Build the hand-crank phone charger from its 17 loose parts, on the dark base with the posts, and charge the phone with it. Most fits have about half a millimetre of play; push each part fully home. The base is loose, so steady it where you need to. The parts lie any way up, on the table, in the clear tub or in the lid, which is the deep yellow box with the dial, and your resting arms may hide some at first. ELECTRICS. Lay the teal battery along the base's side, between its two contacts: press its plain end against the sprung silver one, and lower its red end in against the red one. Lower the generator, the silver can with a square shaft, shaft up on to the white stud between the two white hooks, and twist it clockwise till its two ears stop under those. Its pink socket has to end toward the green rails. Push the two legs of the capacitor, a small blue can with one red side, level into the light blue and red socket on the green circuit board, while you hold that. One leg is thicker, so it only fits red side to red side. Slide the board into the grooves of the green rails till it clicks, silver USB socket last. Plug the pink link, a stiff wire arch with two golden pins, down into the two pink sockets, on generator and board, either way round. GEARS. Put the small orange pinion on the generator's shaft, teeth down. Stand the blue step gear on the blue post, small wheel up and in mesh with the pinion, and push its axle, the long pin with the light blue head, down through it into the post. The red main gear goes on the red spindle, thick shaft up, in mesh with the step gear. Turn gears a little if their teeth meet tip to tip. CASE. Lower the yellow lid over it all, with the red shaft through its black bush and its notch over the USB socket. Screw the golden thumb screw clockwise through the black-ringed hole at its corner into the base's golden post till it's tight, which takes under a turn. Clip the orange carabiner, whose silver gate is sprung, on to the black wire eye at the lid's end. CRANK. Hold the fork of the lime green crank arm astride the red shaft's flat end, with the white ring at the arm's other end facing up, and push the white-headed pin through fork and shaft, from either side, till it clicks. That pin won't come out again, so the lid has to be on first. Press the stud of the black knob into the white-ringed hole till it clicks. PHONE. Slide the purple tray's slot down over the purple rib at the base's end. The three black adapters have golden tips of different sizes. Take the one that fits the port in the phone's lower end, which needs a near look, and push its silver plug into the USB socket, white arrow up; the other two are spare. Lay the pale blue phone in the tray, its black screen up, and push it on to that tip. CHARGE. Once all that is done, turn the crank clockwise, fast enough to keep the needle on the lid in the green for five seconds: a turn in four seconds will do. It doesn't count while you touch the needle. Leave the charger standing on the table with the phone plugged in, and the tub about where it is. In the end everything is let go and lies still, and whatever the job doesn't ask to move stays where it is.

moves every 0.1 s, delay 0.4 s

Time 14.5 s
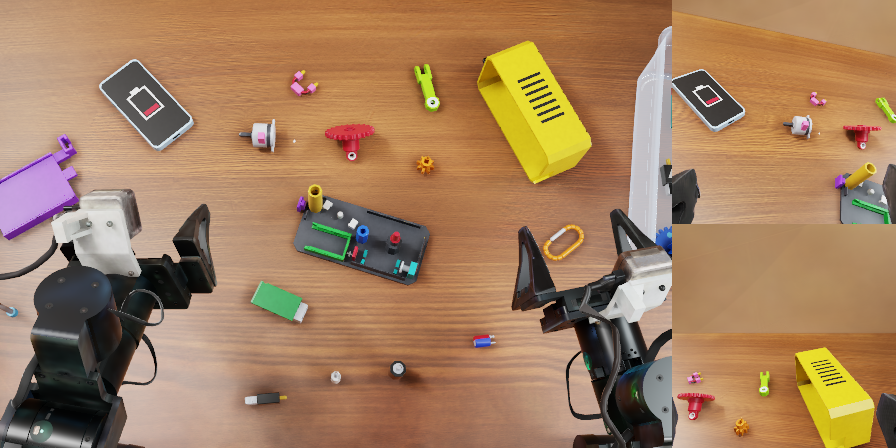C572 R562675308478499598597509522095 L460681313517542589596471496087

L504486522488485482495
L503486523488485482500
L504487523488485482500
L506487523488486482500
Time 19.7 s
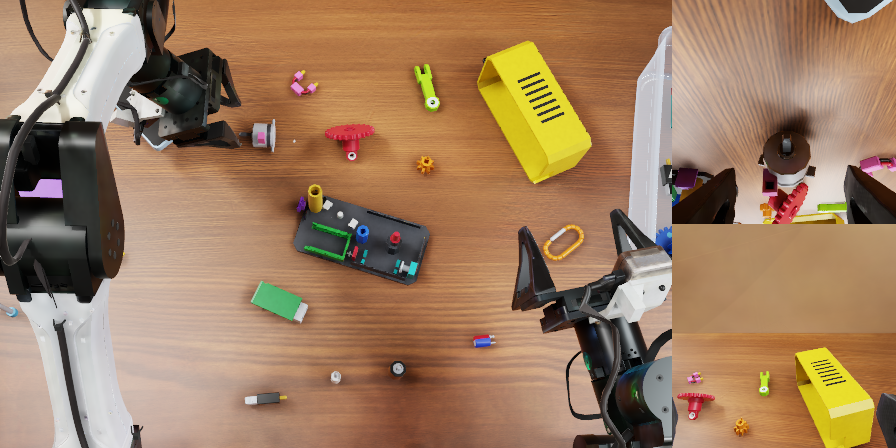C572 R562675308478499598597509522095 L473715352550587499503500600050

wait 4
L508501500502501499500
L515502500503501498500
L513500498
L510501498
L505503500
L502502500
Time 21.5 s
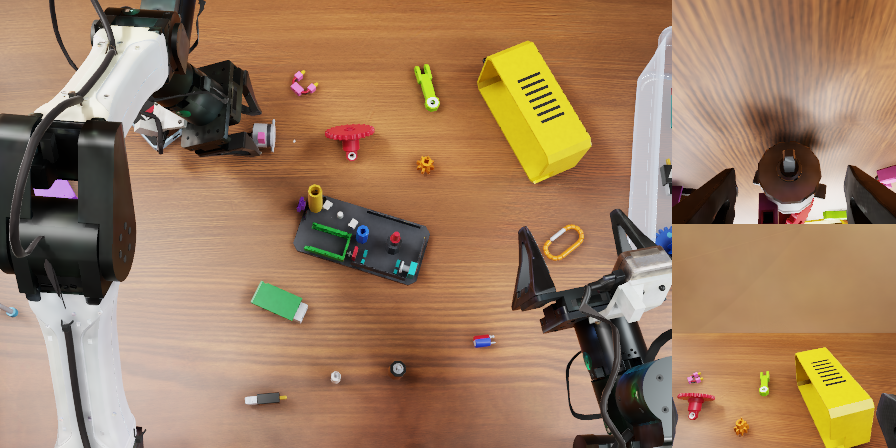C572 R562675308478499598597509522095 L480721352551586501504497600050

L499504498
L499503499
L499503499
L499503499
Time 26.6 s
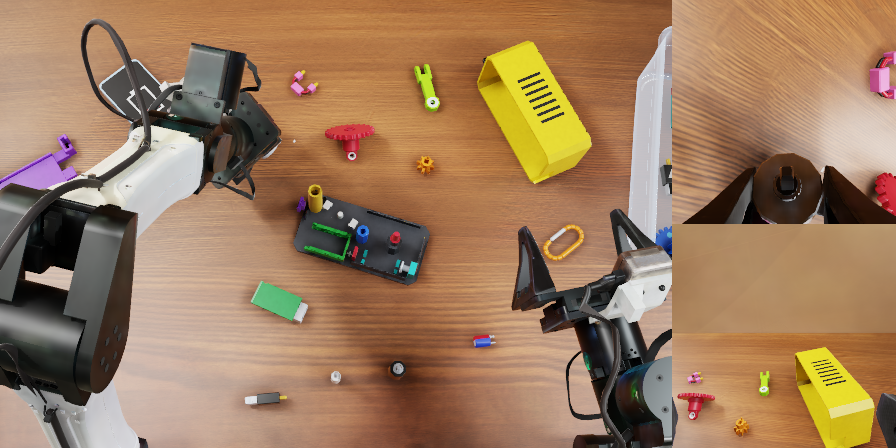C572 R562675308478499598597509522095 L480720350526586544575454548030

L496490495519518516490
L497489496520518516490
L497490495520518516490
L497491494519518516490
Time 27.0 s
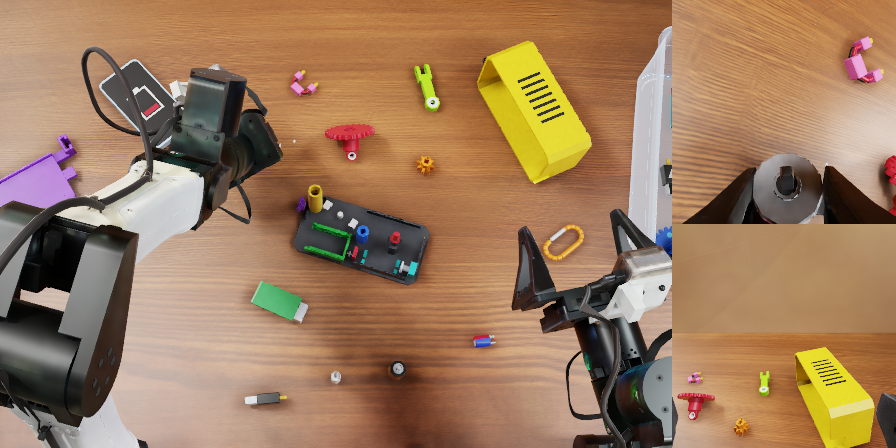C572 R562675308478499598597509522095 L480719350525579555586456525030

L496493494518518516490
L495495495518518516490
L496495495518518516490
L497498493517518516490
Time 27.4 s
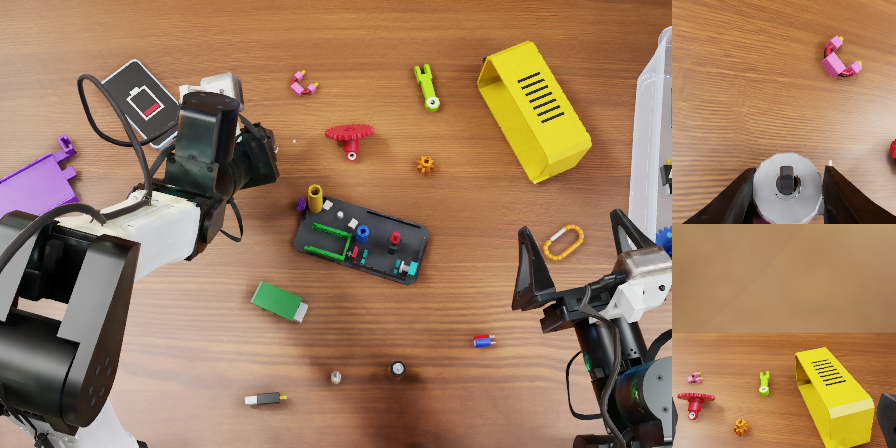C572 R562675308478499598597509522095 L480719350526571566593464502030

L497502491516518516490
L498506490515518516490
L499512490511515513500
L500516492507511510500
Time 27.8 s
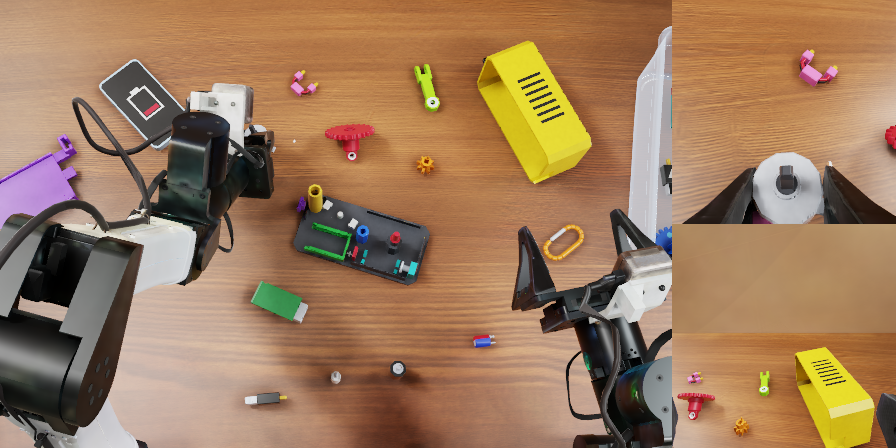C572 R562675308478499598597509522095 L480716351530559575595477480030

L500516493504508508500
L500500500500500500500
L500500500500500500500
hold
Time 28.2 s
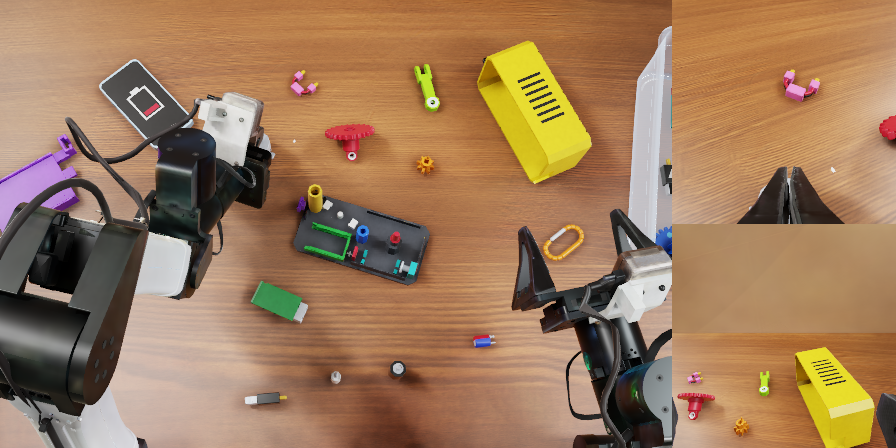C572 R562675308478499598597509522095 L481714351536548580592493462000

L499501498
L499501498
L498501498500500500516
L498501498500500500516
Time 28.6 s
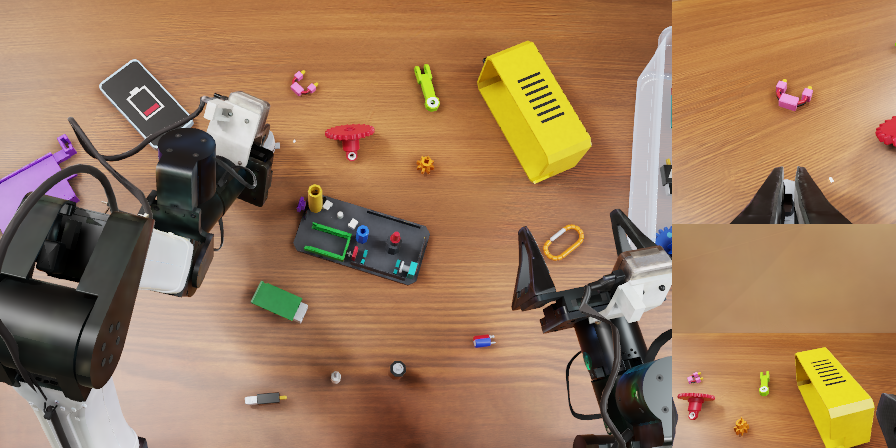C572 R562675308478499598597509522095 L482714353539546580591495459004

L499501498500500500511
L499500498
L499500498
L499500498
L499500498
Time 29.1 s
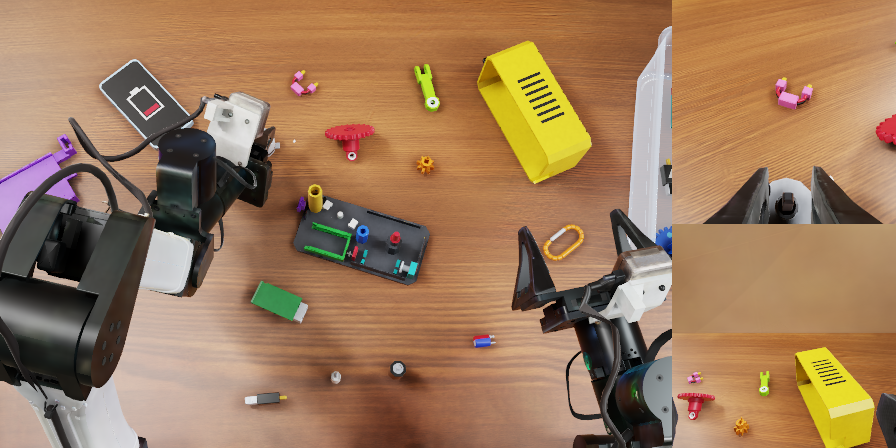C572 R562675308478499598597509522095 L482715353539546580591495459018

L499501498
L497493497
L496485496
L496476495
L498466497
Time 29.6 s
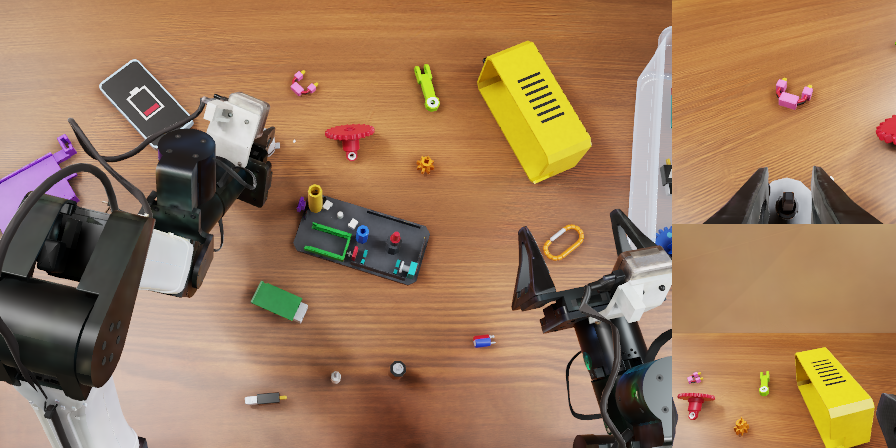C572 R562675308478499598597509522095 L482715352539546580591495459018

L500473499
L500483500
L500493500
L500494499
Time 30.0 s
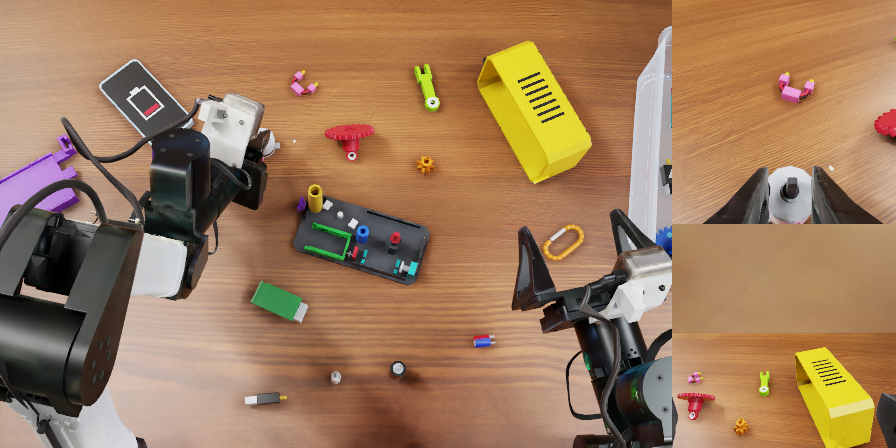C572 R562675308478499598597509522095 L480712351538548579591495459018

L500494499
L500494499
L500494500
L500496500
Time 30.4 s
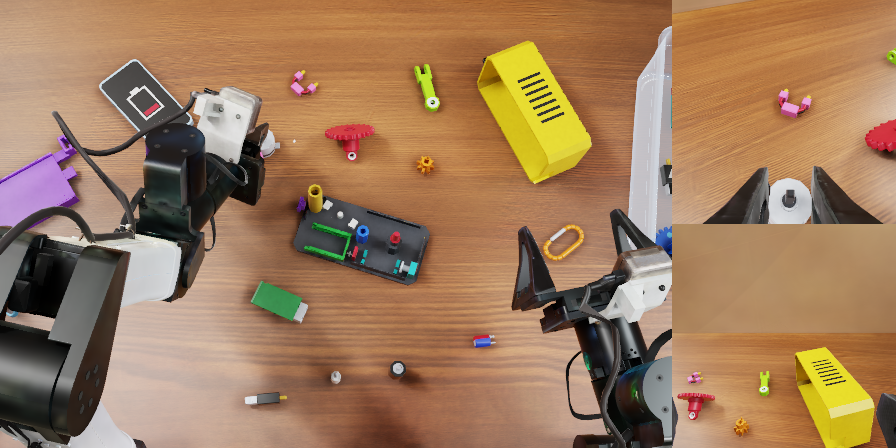C572 R562675308478499598597509522095 L480708351538546580591495459018

hold
hold
hold
hold
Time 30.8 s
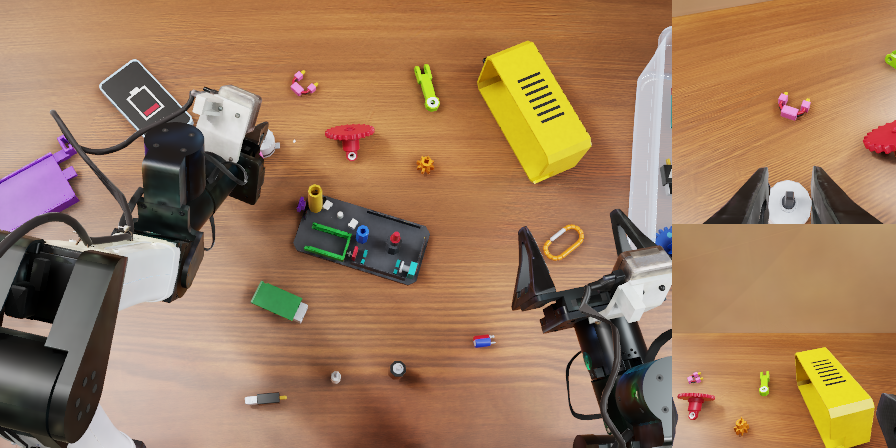C572 R562675308478499598597509522095 L480707351539546580591495459018

L504495504496503506500
L509490508493506511500
L510479515495508514506
L509472519498508514506
L508481514495509516506
L507488512493509517500
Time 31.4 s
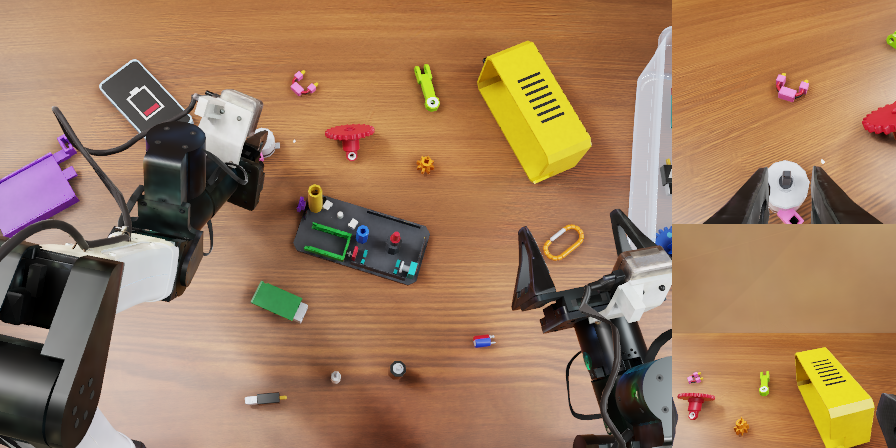C572 R562675308478499598597509522095 L480711348538555575591495458018

L507489513493509517505
L507491514493509518500
L506496513492509518505
L505499512491508518500
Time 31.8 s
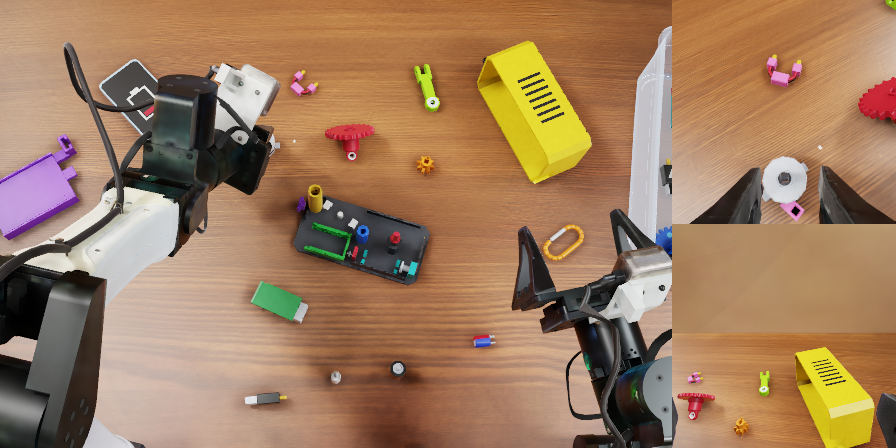C572 R562675308478499598597509522095 L481708349535570562587501451026

L505499513491508518500
L506499514491509519500
L505500513491509519506
L505501513491509519506
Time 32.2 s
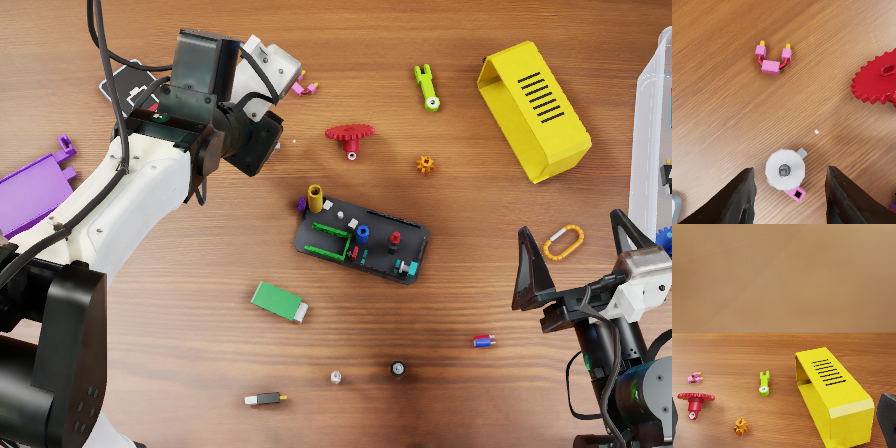C572 R562675308478499598597509522095 L482704350527584548581507441033

L504502512490509518506
L504503512490509518500
L504505512490509518505
L504506512490509519500
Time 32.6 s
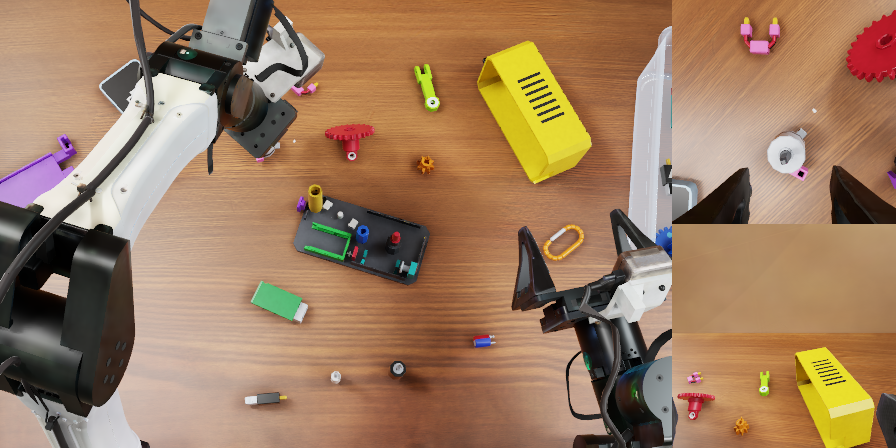C572 R562675308478499598597509522095 L483703350515594531573511432038

L503507511490509519500
L502508510490510518500
L500512510493507514500
L499516509496504509500
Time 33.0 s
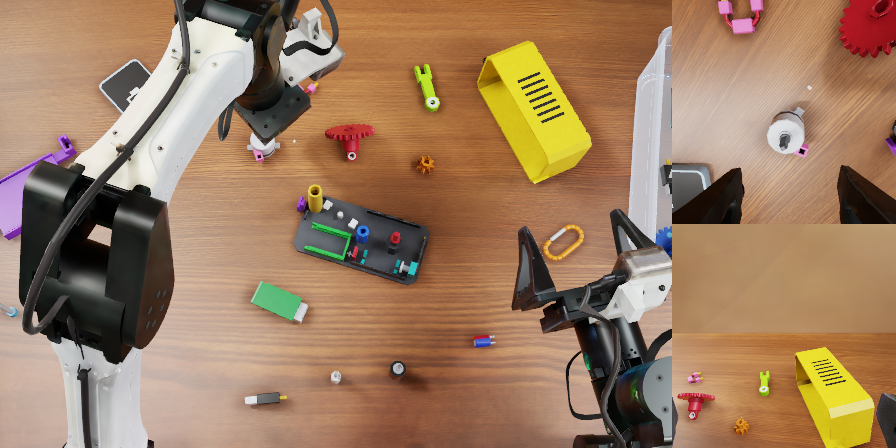C572 R562675308478499598597509522095 L483702350501599514564510424045

L498517506497502506500
L498516504496501505500
L498517504496501505500
L497518504496501504500
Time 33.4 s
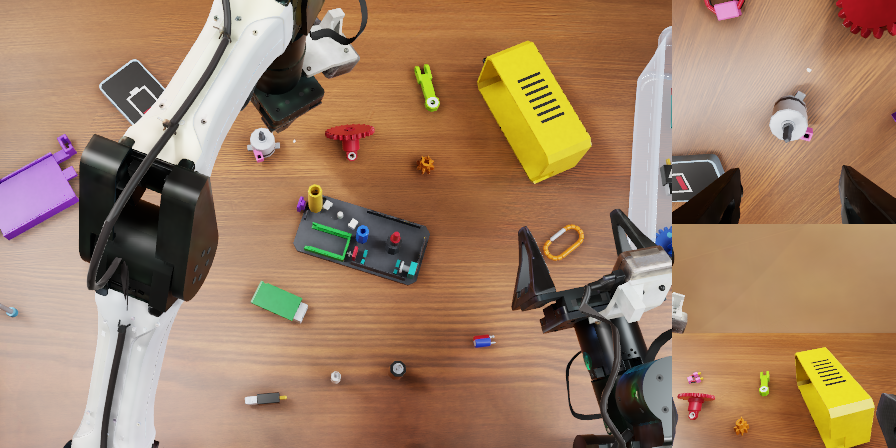C572 R562675308478499598597509522095 L484703351487599502557509418045

L497518503496500504500
L498514503497500504500
L500512504499501503500
L500510505
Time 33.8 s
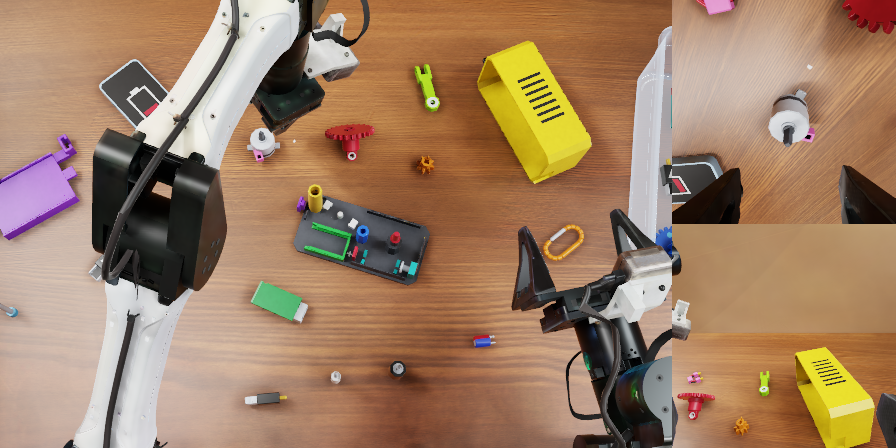C572 R562675308478499598597509522095 L483705351484599498556507417045

L500510504
L499510504
L499510503
L499509503
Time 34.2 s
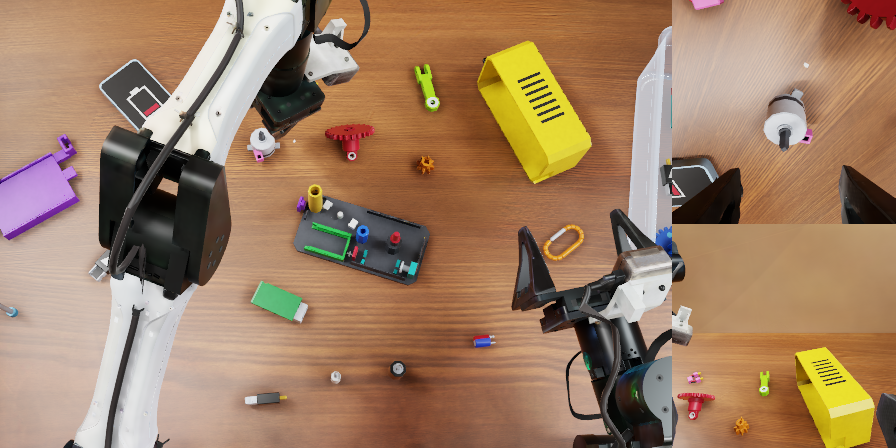C572 R562675308478499598597509522095 L483707351483598495555505417045

L499506502
L500502503
L500500502
hold
hold
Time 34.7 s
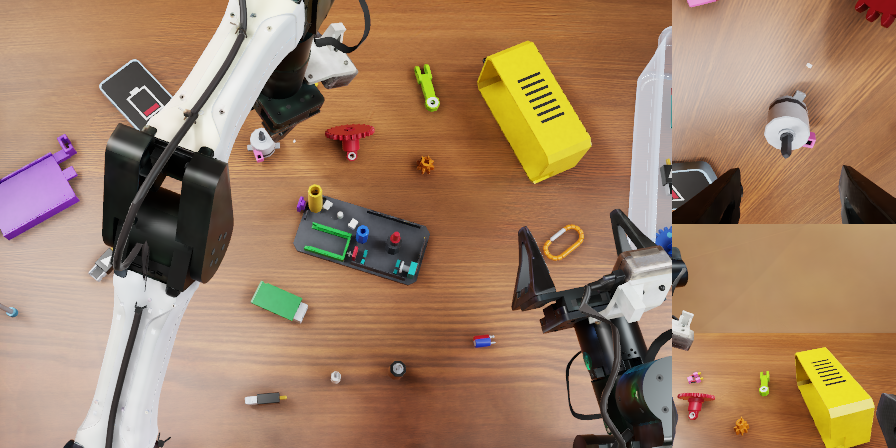C572 R562675308478499598597509522095 L482709351481598494555505417045

hold
L500503499498499501500
L499506499495498501500
L498509500494498502500
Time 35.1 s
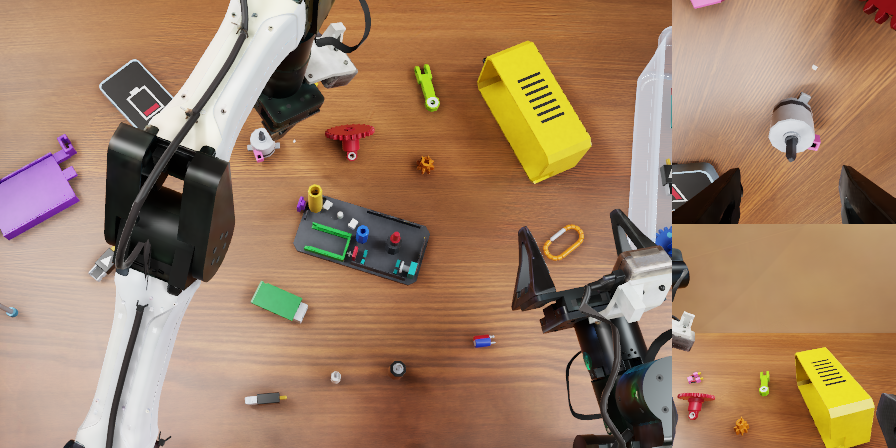C572 R562675308478499598597509522095 L482709352481598495555506417045

L498511499494498502500
L499509499495498501500
L499504499497498501500
hold
hold
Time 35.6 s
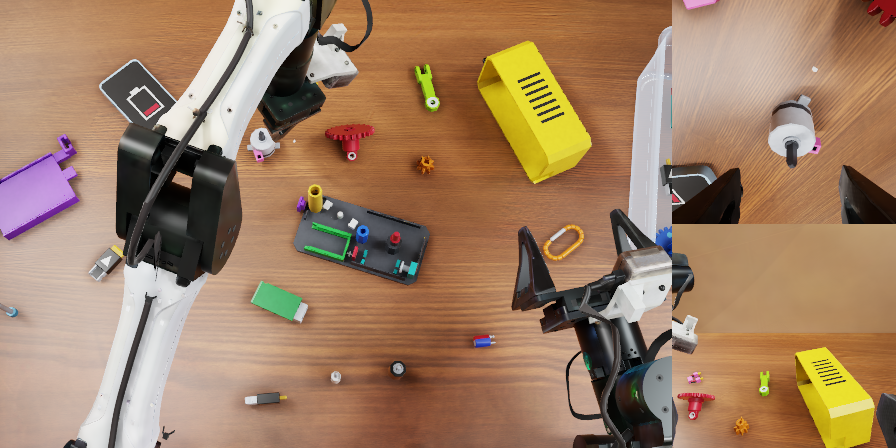C572 R562675308478499598597509522095 L482711352479597491555504416045

hold
hold
hold
hold
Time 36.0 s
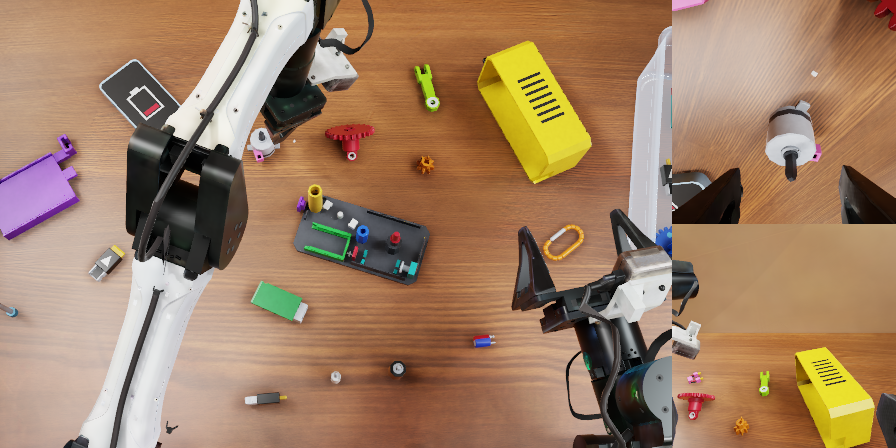C572 R562675308478499598597509522095 L482712352478597488555502416045

hold
hold
L499506498
L497511496
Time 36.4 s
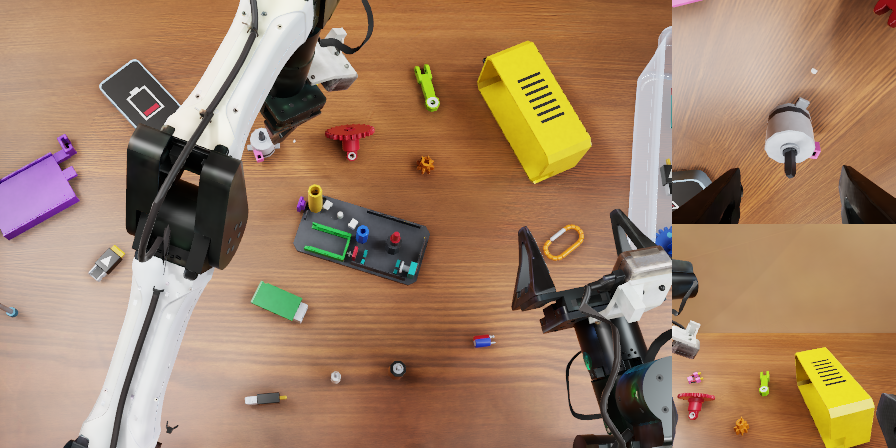C572 R562675308478499598597509522095 L482712351478597488555502417045

L496510494
L496504496
L498497500503500498500
L498496500503500498500
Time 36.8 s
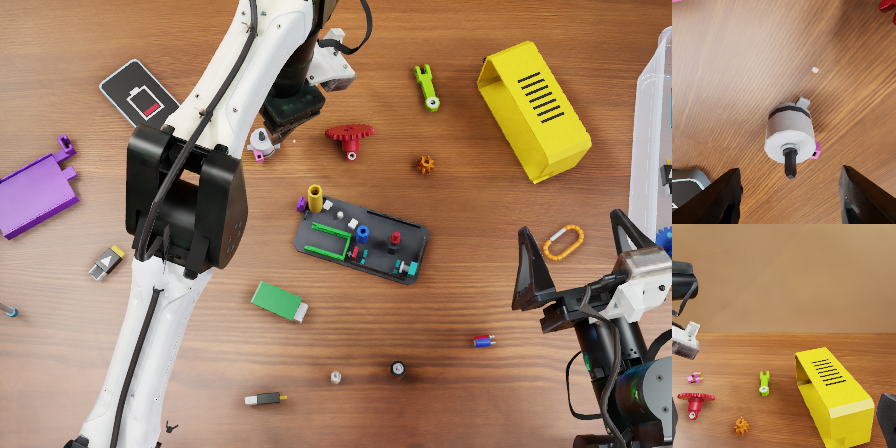C572 R562675308478499598597509522095 L481714351477596486556502417045

L499490500503501498500
L500488503504501498500
L501489504505501498500
L500491504505502499500
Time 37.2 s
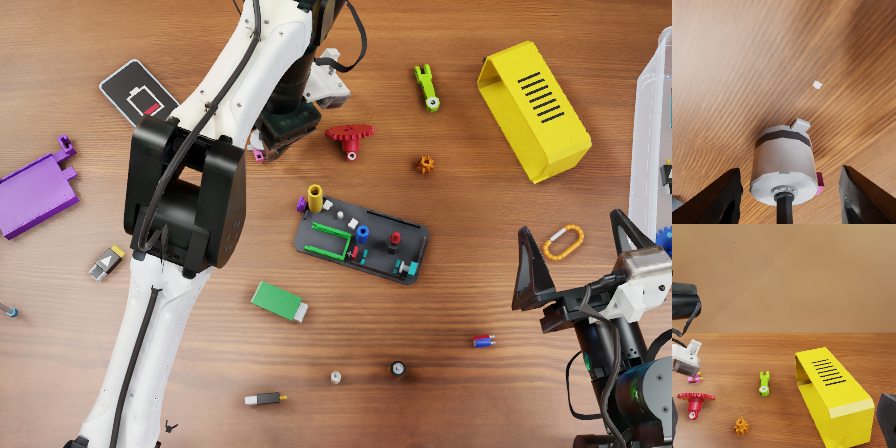C572 R562675308478499598597509522095 L480721349476595482557499418045

L500491503505502499500
L500488503505502499500
L501485503504501498500
L501485503504501499500
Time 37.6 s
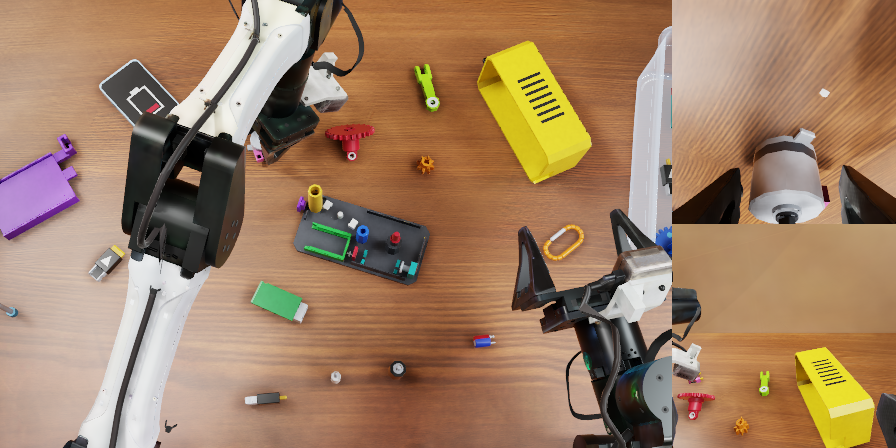C572 R562675308478499598597509522095 L479723349476595482557499418045

L501485503504502499500
L501485503504501498500
L501485503504501499500
L501486503504501499500
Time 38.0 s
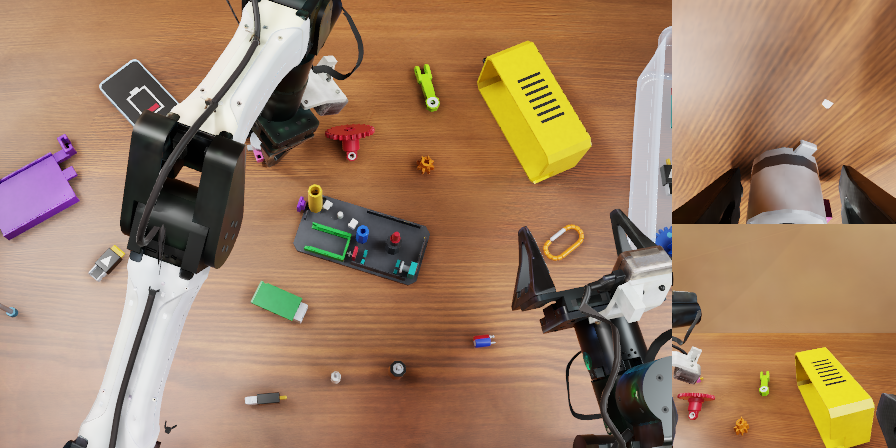C572 R562675308478499598597509522095 L479725349476596483557500418045

L500491502
L500497501
hold
L499502499
L500502499
